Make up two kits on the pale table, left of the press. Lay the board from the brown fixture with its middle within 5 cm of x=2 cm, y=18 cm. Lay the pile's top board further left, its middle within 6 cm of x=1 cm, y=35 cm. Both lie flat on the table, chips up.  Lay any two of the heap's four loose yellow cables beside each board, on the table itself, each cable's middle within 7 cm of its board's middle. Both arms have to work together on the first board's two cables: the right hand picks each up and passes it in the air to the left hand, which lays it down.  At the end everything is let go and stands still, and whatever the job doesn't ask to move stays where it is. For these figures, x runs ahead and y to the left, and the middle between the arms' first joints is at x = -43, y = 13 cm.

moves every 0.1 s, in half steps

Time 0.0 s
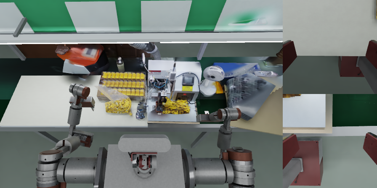C559 R611800367500596527600501499084e626787294 L395796388499600501600501500085e389775328

R486500503504500501500 L517500499502502501477
R473500509509500501500 L534506499503502499477
R439504517517498499500 L570508498506504499492
R411506523526496500500 L604508499508506498500
R390506526529494503500 L624508498509508497500
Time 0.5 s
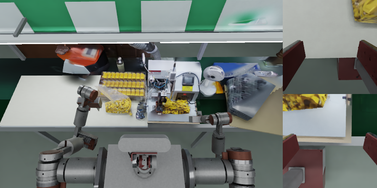C559 R595801371499591542600501501084e619790287 L411796388499600506600501496063e398776327

R383506529532496502500 L632508496511508498500
R378506530535496501500 L635510495511508498500
R377508527535494501500 L635510495511508498500
R380506529535494501500e460508448 L635508495511508498500e547502495
R379508528533496500500 L635506495511508498500e538496501
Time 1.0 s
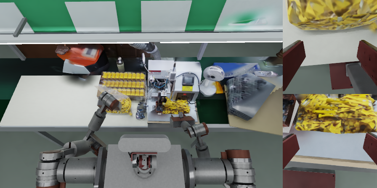C559 R562802379495572569600501506084e606794272 L447797388502598518599500488063e414778324

R390506526532496499500 L634508497513510499500
R398504524529496500500 L634508497513510499500
R430504516519496500500 L635512495514510497500
R460502510512498500500 L635516495518510495500e526492505
R486500507 L622522496522512495500e508496505
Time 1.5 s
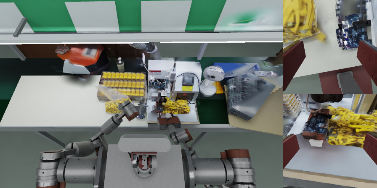C559 R542804383492557582600501509084e598794266 L483801387507595532598500479063e425777324

R498498503 L612524497524514497500
R502498504 L579518497515508495500
R502498504 L549512499508504498500
Re490500493 L526506498
Re490500493 L511500498
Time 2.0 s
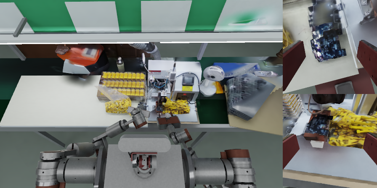C559 R542803383492557582600501509084e597794265 L497804387510591541596501473062e428777322

L504502501
hold
hold
hold
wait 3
L498510503498492499489
